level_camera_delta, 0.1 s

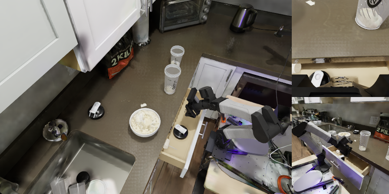R 265 980 646, -66 68 32, 44 0 90, 48. Camera 928, 0 79 62, 100 0 0

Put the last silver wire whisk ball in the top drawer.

R497547493496499498489
